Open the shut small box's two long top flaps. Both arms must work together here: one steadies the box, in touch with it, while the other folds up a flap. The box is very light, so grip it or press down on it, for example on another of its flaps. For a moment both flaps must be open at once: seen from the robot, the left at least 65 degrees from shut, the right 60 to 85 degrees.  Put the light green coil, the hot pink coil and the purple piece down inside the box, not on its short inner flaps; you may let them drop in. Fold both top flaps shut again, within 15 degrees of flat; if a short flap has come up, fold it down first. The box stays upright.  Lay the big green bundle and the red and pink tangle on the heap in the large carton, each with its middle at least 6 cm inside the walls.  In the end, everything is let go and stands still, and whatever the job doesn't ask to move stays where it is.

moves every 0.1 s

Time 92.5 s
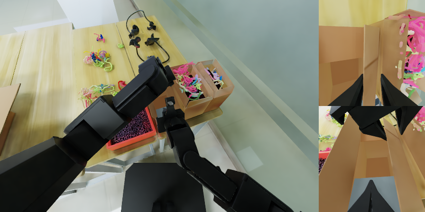C560 R502611313473550583596505528000e575603232 L507605339535589531585456529025e439583283

R500507497 L520477511504501501493
R500507497 L514483509503502501500
R500507497 L508488509503501500500
R500507497 L502491508503500500500
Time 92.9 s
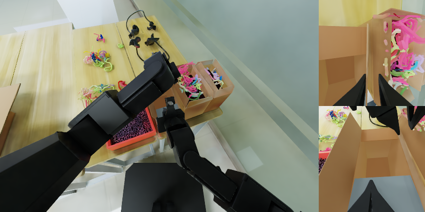C560 R502611313473550583596505528000e575603232 L511603340535589530586457528020e442581286

R500507497 L502490507503500500500
R500507497 L502489507503500500500
R500507497 L503489507503500500500
R500507497 L503489507503500500500
R500507497 L502492505
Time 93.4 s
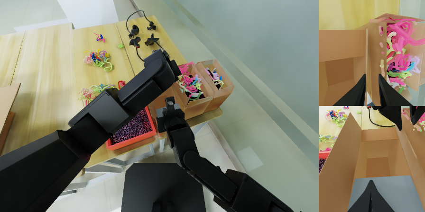C560 R502611313473550583596505528000e575603232 L512601341535588532586456527020e442580287

R500507497 L501496502
R500507497
R500507497
R500507497
R500507497
R500507497
R500507497 L495492500505498500500
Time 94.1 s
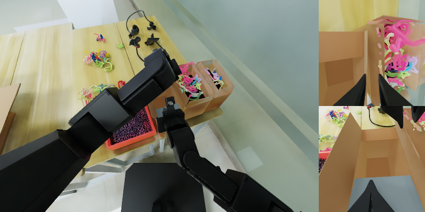C560 R502611313473550583596505528000e575603232 L511600342534588534586457527020e442580288

R500507497 L490484500510495500500
R499505498 L483476498515495500500
R498503500 L475475497518496501500
R497500501 L457488500518501506500
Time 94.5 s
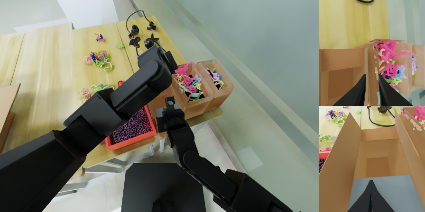C560 R501611313474551582596505528000e574603232 L504589345529578556586453520020e437580286

R497498502 L446500502518506511500
R498491502 L432508508510502512500e446505470
R499484501 L428510510502498510500e451498475
R501474500 L430509516495495507500
